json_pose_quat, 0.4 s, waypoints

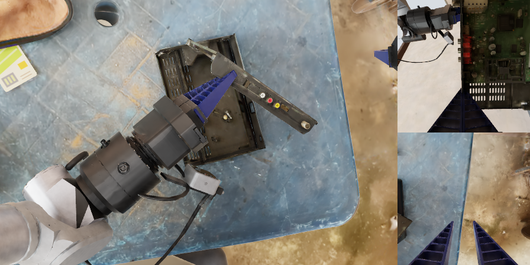R 312 -380 140, 31 2 -95, 9 -100 0, 35. L 297 -96 180, 47 -86 21, 40 0 -92, 3. Camera 187 174 867, 6 -29 -95, -18 -94 28
{"right": {"position": [0.312, -0.380, 0.140], "rotation": [0.006, -0.987, -0.043, -0.156], "gripper": 0.035}, "left": {"position": [0.297, -0.096, 0.180], "rotation": [0.323, -0.048, 0.628, -0.706], "gripper": 0.003}}

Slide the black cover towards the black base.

{"right": {"position": [0.313, -0.381, 0.140], "rotation": [0.006, -0.987, -0.039, -0.155], "gripper": 0.036}, "left": {"position": [0.304, -0.074, 0.200], "rotation": [0.298, -0.149, 0.686, -0.647], "gripper": 0.000}}
